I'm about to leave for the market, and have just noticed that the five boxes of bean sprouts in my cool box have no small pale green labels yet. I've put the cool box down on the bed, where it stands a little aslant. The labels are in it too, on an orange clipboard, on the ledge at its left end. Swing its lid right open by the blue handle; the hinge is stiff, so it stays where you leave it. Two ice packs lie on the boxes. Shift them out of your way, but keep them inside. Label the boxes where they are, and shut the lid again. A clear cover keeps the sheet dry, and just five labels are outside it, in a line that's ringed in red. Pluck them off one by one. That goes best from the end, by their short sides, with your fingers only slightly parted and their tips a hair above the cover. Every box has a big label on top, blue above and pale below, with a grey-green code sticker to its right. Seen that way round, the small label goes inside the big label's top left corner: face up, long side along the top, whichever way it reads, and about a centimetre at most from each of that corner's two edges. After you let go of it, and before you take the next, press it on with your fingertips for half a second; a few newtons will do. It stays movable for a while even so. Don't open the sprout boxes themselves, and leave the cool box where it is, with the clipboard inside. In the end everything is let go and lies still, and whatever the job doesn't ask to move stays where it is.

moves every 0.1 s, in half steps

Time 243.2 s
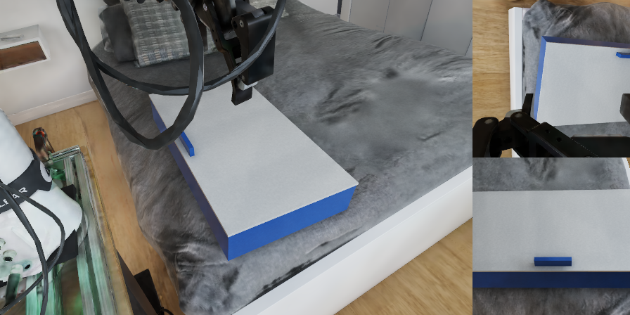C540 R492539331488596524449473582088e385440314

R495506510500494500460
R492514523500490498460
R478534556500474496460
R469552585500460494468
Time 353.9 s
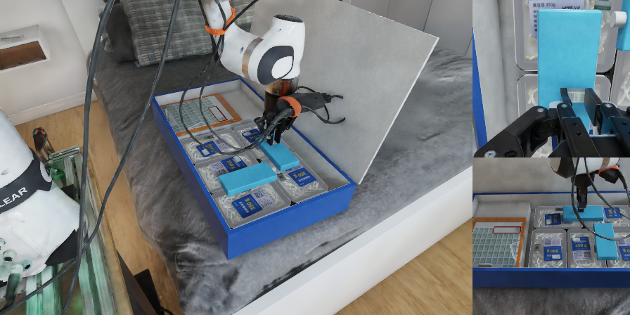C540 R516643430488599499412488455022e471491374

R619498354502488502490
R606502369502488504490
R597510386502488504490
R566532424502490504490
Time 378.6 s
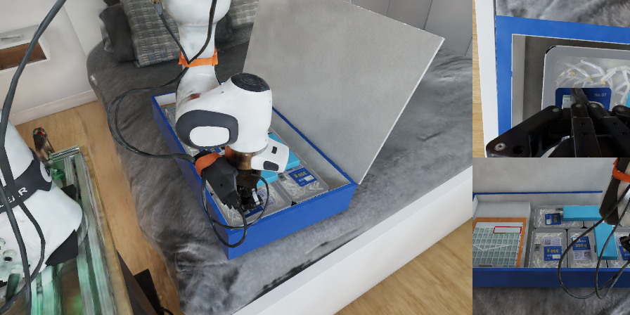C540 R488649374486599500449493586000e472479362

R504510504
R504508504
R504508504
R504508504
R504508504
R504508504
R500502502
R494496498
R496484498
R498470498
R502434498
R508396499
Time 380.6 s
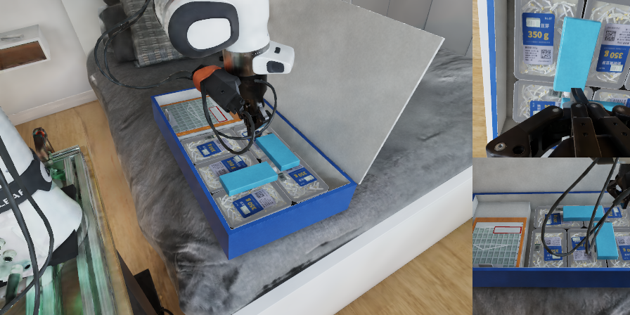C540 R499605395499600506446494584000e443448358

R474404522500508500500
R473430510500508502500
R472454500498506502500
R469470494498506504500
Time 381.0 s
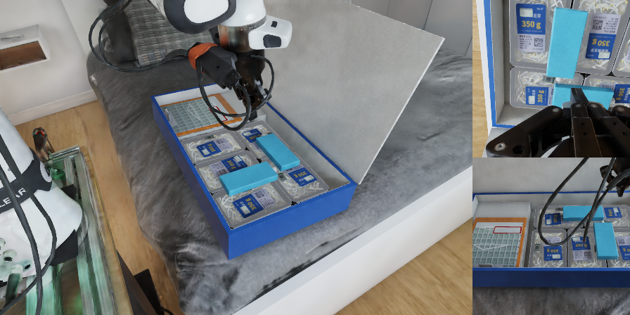C540 R499597399501600507447495584000e437444354

R469478492498506504500
R469480492498506506500
R471480492498506506500
R473478494498506506500
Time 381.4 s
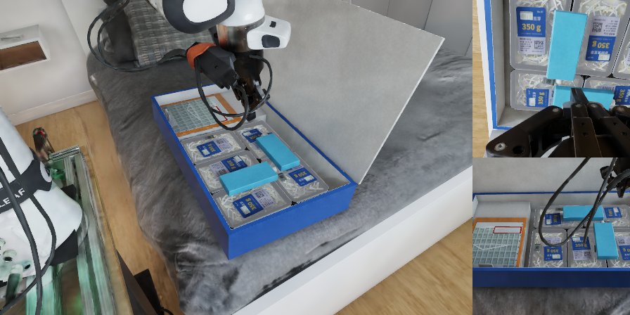C540 R498597398500600506447495585000e436444354

R476478496498504504500
R482482497
R490488499
R496496498
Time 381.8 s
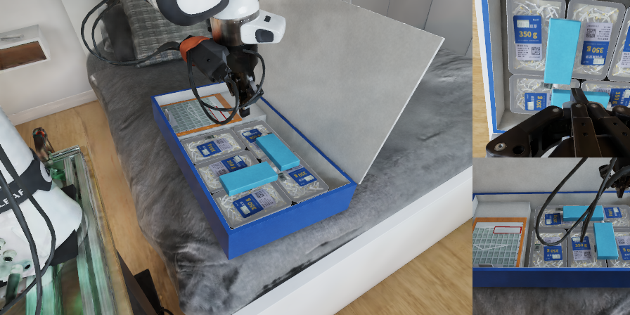C540 R495594398499600506449494586000e433442352

hold
R504506500
R504506500
R504506502
R504506502
R504506502
R504506502
R504506502
R504504502
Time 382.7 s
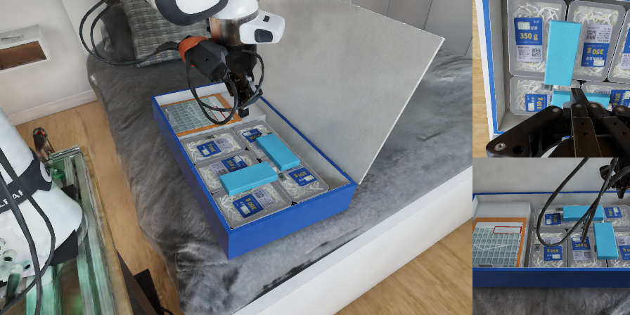C540 R495594397499600506449494586000e433442352

R506504504
R506502504
R506500504
R506500504
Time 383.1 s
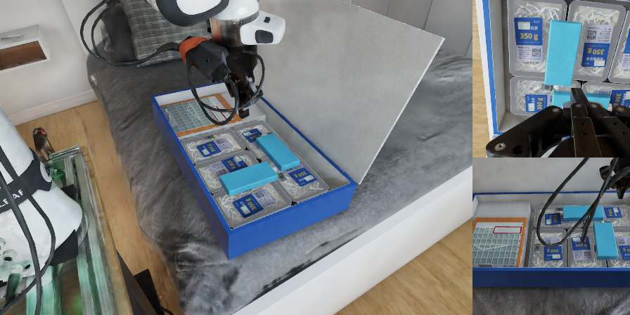C540 R495594397498600505449495586000e433442352

R504500502
hold
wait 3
R511492507
R521486512502502498500
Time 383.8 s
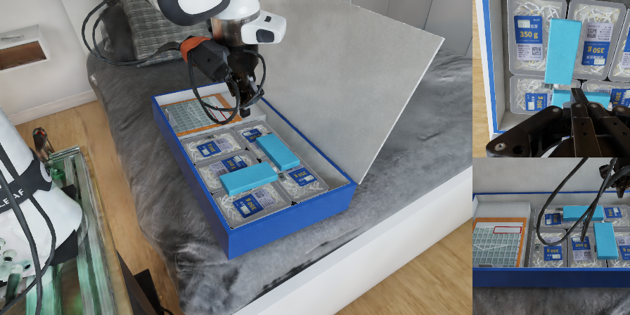C540 R496594398499600506449495586000e433442352

R551468532504502494500
R574452546504504494500
R604432566505504492500
R625420578505504492500
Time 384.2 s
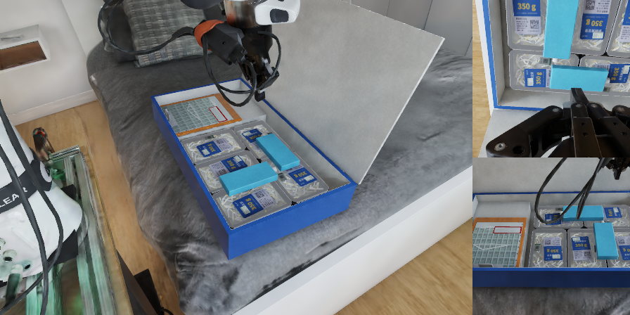C540 R507586405505599509449494586000e434443353

R637412587505506492500
R644412591505506492500
R646414595503506492500
R646418597503506490500
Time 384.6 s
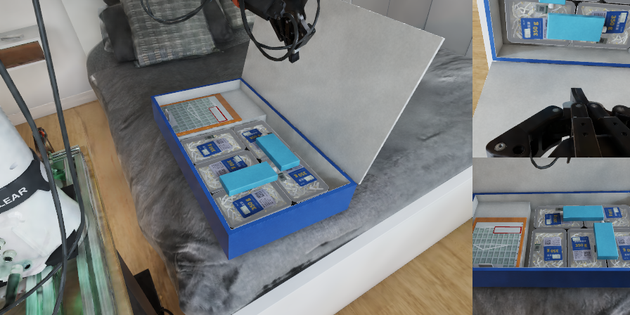C540 R528571419512598514451494587000e437445356

R648418597503506490500
R648420599503504490500
R648418601503504492500
R651418602503504492500
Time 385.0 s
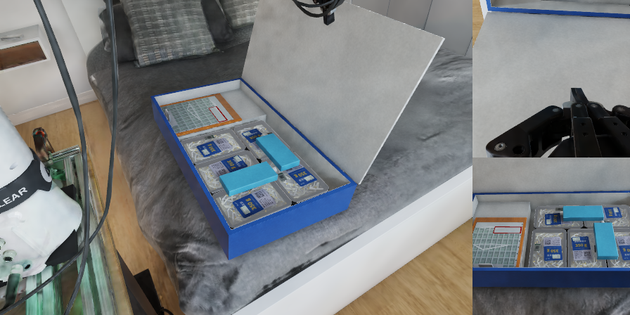C540 R549558432520597517453494588000e444451362

R655432602503504492500
R659446604503504492500
R658494598502504496500
R654534594
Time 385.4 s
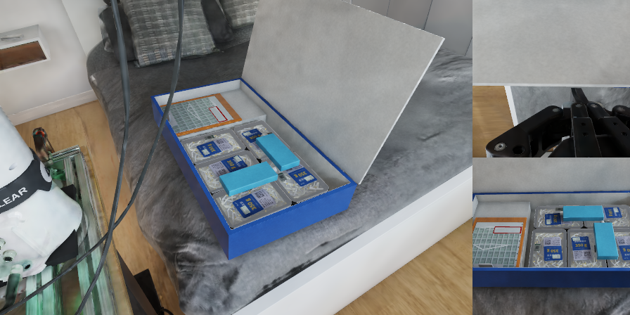C540 R570549444525595518455495589000e454463370

R614548573
R590570567
R565576563
R528582548506498504500
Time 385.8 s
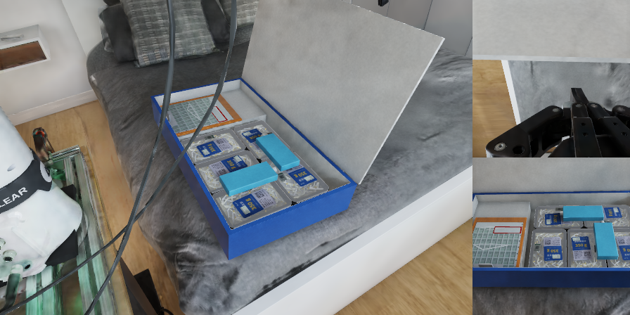C540 R583560450526595516455497589000e465481376

R505588534506498504500
R492568523506500504500
R487544519506500502500
R487518517508500501500
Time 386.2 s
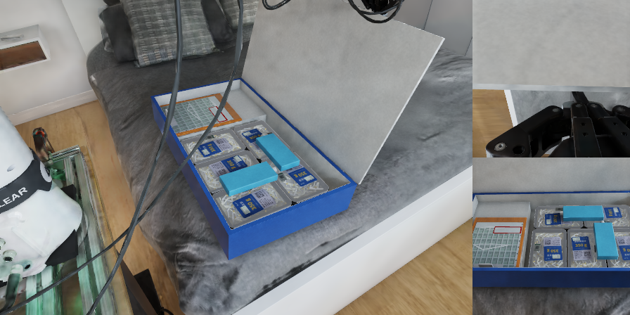C540 R584572452526595515455498589000e468489378

R487502517508500503500
R487496515506500504500
R487494513506500504500
R487494513506500504500
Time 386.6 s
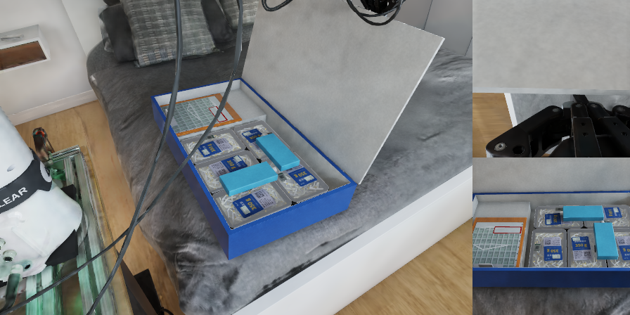C540 R584573452526595516455497589000e468489378

R487494513506500504500
R489494511
R491494507
R492494501
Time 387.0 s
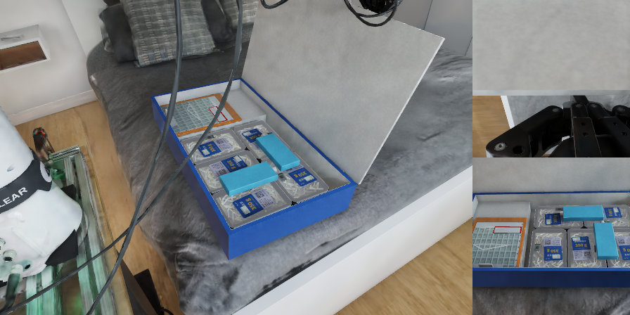C540 R583572454525595518456494590000e468489378

R494496498
R496498496
R496500494
R496500496
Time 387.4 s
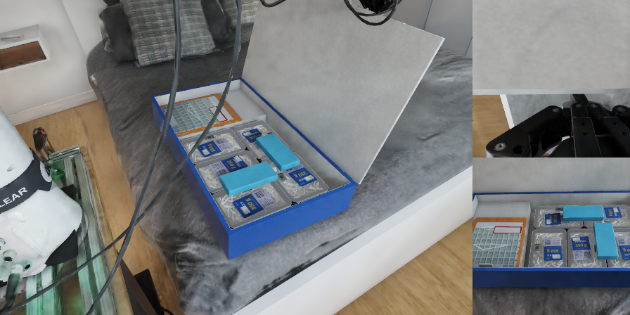C540 R583572454524595519456494590000e467488378

hold
hold
hold
hold
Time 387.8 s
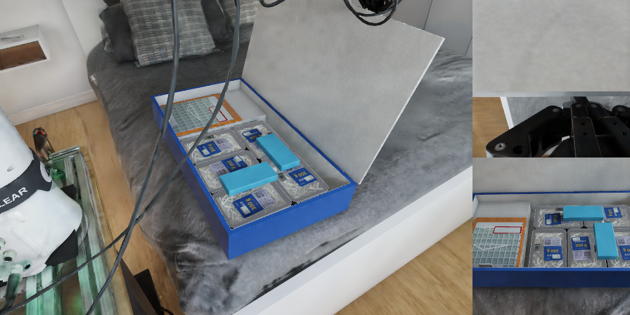C540 R582572454524595518456494589000e467488378

hold
R492496495
R479492490498500502500
R452482474
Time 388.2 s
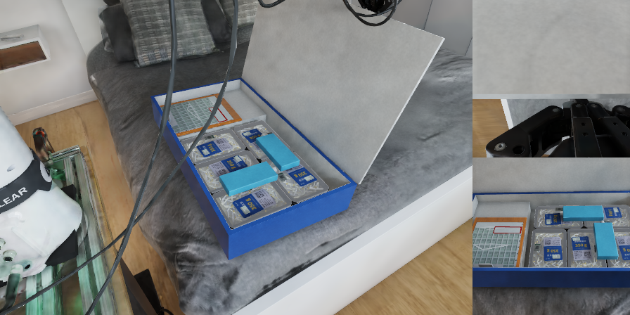C540 R581572453524595519455494589000e466485378

R427472464496498506500
R402464450495498508500
R385458439493500511500
R362458425491500515500
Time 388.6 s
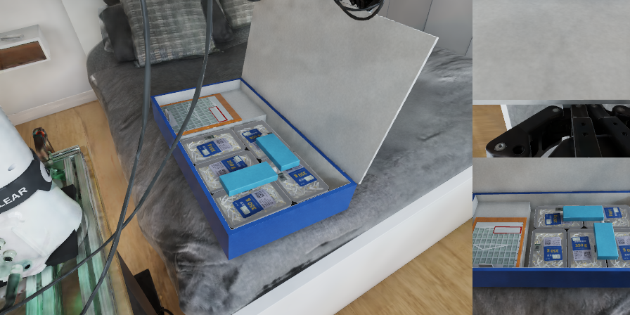C540 R571567449521596518455493589000e460473375

R345462414489500517500
R328472403489500517500
R319480396487500517500
R311494389485500517500
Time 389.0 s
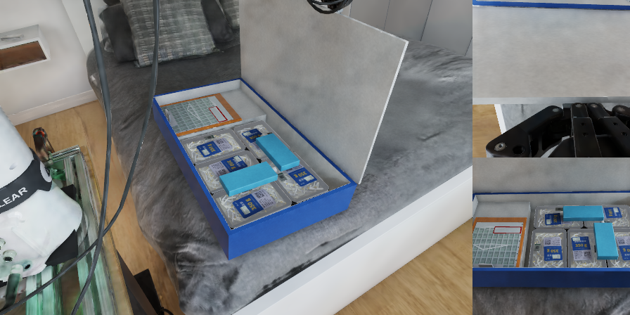C540 R549563439512598515455492589000e449457367

R306504387485500517500
R309522389485500517500
R315534392485502517500
R323550398485504517500
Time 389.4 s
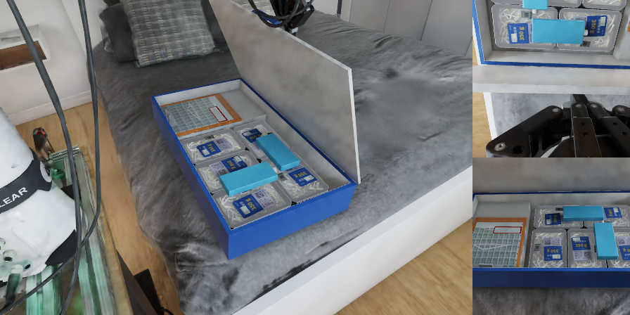C540 R521567425501600509453492588000e437445358

R334562403487506515500
R344578410487506515500
R353590417487506515500
R368602428487506515500
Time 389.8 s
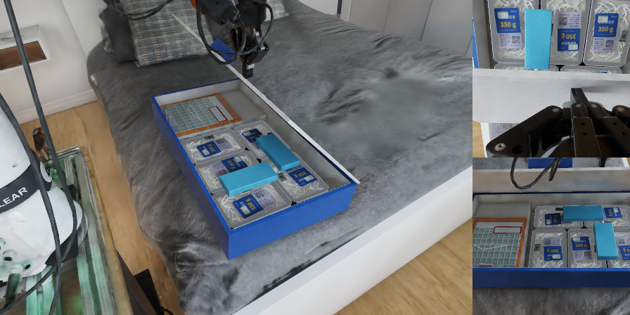C540 R496580411491600503452493588000e430441352

R379612441489506515500
R398618456489506515500
R415624467489506515500
R438624479491504513500
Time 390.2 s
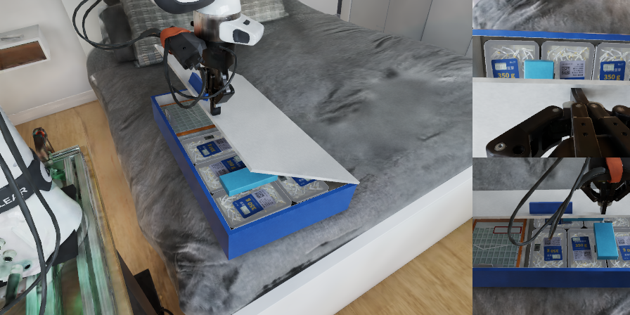C540 R477596402482598498454493589000e431442355

R457624487491502513500
R471624494493502511500
R480622500493502511500
R490614505495502508500
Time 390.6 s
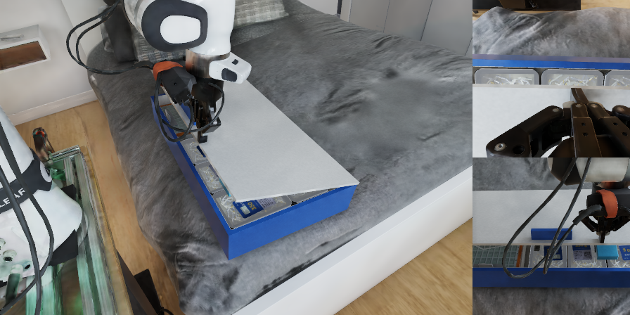C540 R467612398476597494454494589000e438448364

R499606508495502508500
R507600515497502508500
R512598519497502508500
R516592523497504508500
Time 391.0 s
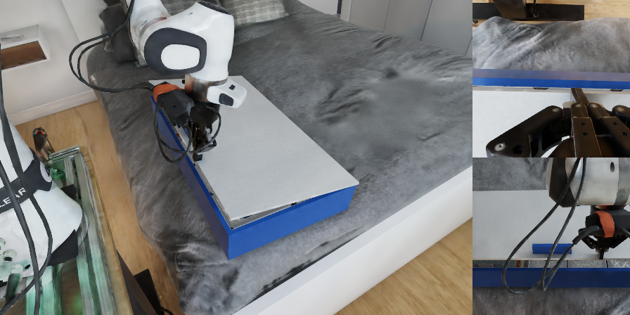C540 R462623396472596491453495588000e444456371

R518588523497504508500
R522578524498504506500
R526570526
R528556526
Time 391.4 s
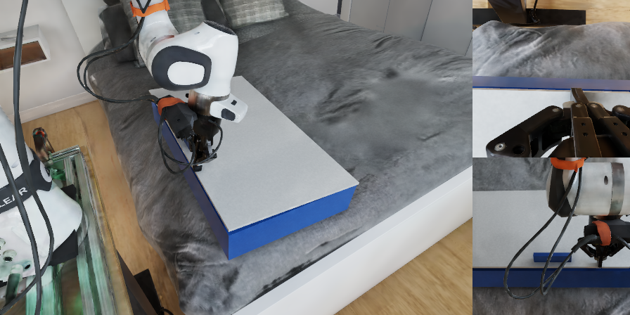C540 R461631395469594489453495588000e449462376

R530546526
R530534526
R530528526
R530524526
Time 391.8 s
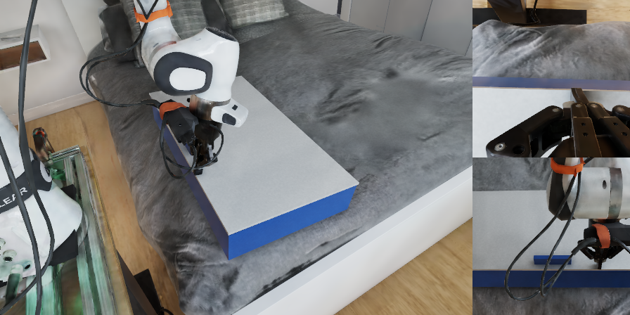C540 R461634395469594489453495588000e450465377

R530522526
R530522526
R530522526
R528520524
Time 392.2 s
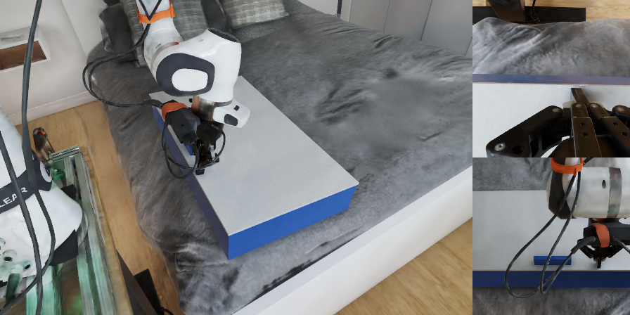C540 R462635396469594489454495589000e451466377

R522516520
R515510515
R507508509
R498506504
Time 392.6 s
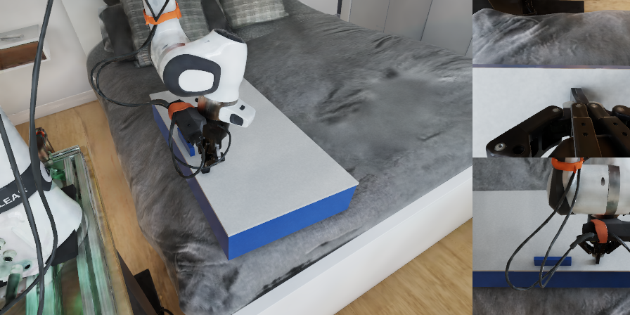C540 R465636399469595491455494589000e453467378

R496506500
R494506500
R494506500
R494506500
R494506500
R494506500
R494506500
R494506500
R494506500
R496490500
R498476500
R504432498498500502540
R510390495498500502540
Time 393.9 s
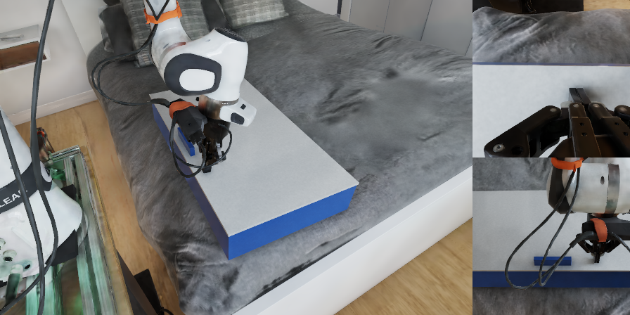C540 R466635399469595491455494589008e452466376

R517342481498500502540
R521306464498498502540
R514306453496498500540
R500320448496500500540
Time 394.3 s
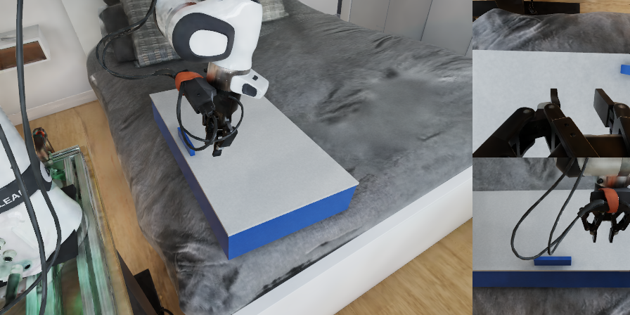C540 R474615398468594492455492589047e445454368

R484362453494502498540
R475400460494502498537
R469436466494502498527
R468460472492500501517
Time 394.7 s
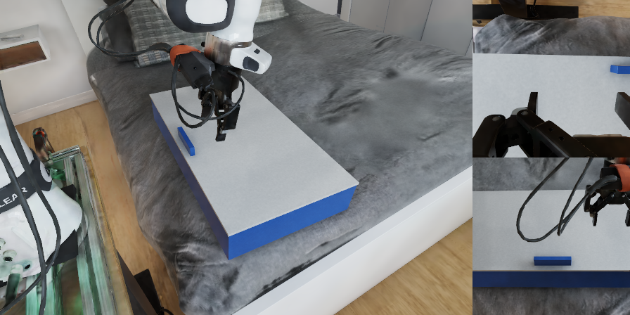C540 R475603396469595493455491589085e438446359

R470472476492500501508
R472478478492500501500
R476478480492502501500
R476478480494502500500
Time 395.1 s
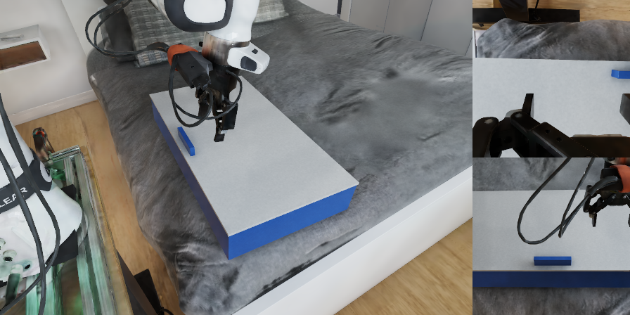C540 R473602394468594492455493589088e437445358

R481476485
R487478491
R494484496
R498490498
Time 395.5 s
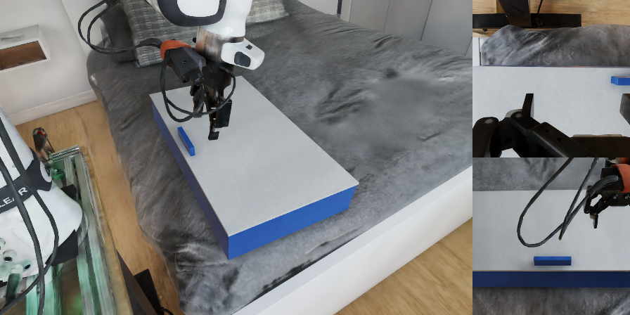C540 R471599393468594491455494589088e434444356

hold
R502504500
R504508502
R504508502
R504508502
R504508502
R504508502
R504506502
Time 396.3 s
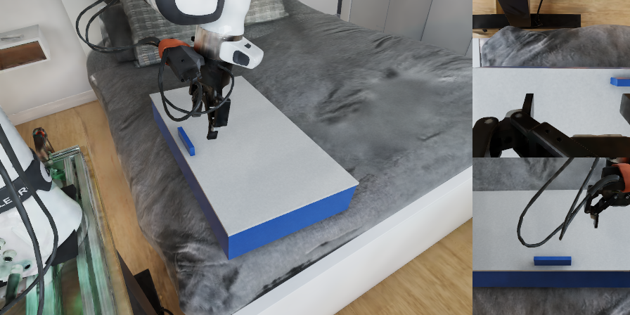C540 R471599392468594491455494589088e433443355

R504506504
R506504504
R506502506
R506502506
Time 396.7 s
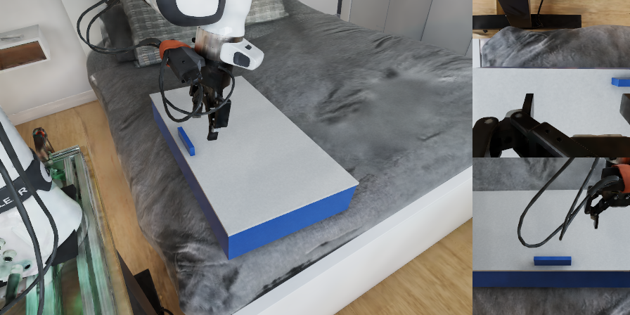C540 R471600392468594490455494589088e434443356

R504500504
hold
hold
hold
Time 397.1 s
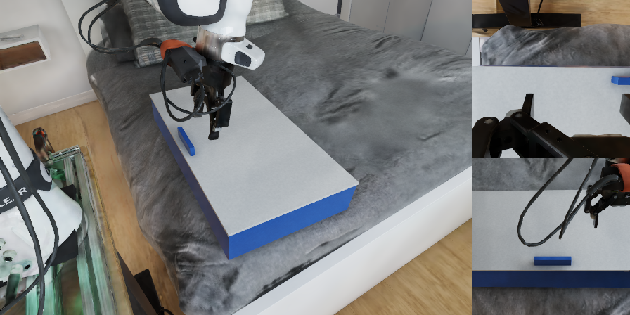C540 R471600393468594490455494589088e434444356

hold
hold
hold
hold
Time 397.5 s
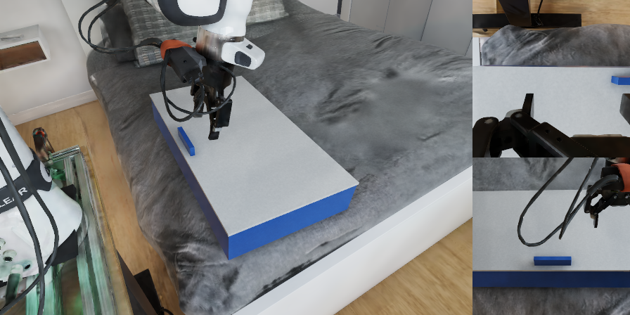C540 R471600393468594490455494589088e434444356

hold
hold
hold
hold
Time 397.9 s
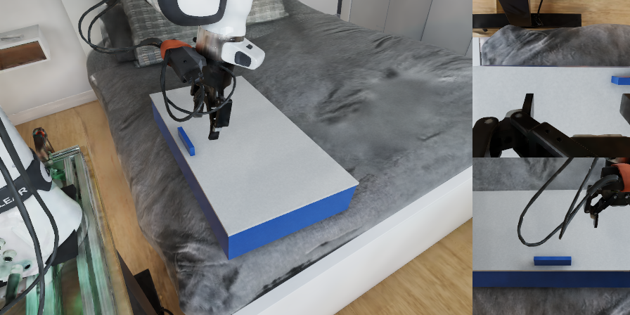C540 R471600393468594490455494589088e434444356

hold
hold
hold
hold
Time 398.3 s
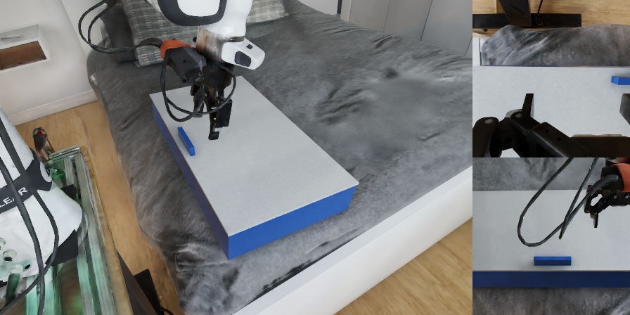C540 R471600393468594490455494589088e434444356

done
